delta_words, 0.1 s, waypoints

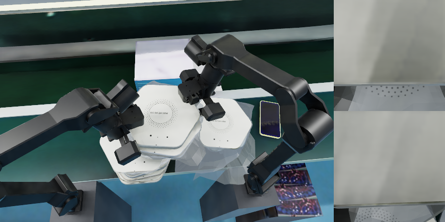R 85 605 366, -26 96 -13, -41 1 91, 69. L -122 611 258, 22 97 10, 44 -1 -90, 69. Camera 764, 0 86 50, 100 0 0

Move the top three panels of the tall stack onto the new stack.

R right 25 up 5 away 5 tipnear 1 ccw 3 tipleft 2 close 2 L right 35 up 5 away 15 tipaway 1 ccw 2 tipright 2 close 2
